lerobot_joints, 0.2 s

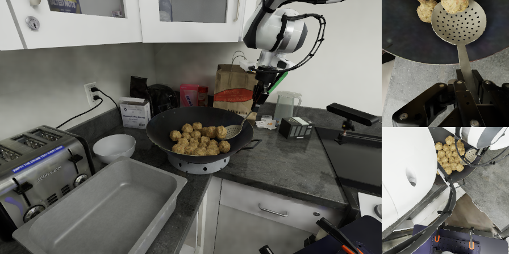R joints 12 19 -36 -112 24 125 82, 572 -190 215, 4 16 -99, 86 -51 -4, 18. Camera 47 362 492, 80 -39 -46, -44 -90 1
{"j1.pos": 12.4, "j2.pos": 19.4, "j3.pos": -36.3, "j4.pos": -112.1, "j5.pos": 24.4, "j6.pos": 124.7, "j7.pos": 82.5, "grip.pos": 20}

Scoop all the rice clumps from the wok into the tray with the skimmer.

{"j1.pos": 4.6, "j2.pos": 18.3, "j3.pos": -33.6, "j4.pos": -115.1, "j5.pos": 38.9, "j6.pos": 125.1, "j7.pos": 67.9, "grip.pos": 0}
